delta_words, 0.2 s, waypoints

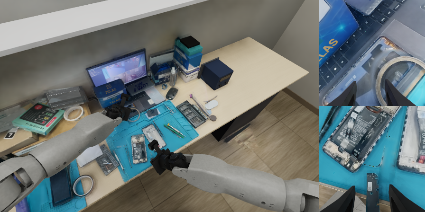R -21 787 244, -47 82 34, 71 12 69, 43. L -206 763 527, 4 72 69, 94 20 -27, 38. Base. Camera 816, 0 81 59, 100 0 0

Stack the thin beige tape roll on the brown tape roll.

R left 2 down 4 tipaway 0 close 6 L right 1 down 6 near 1 tipleft 1 close 10 B500500500
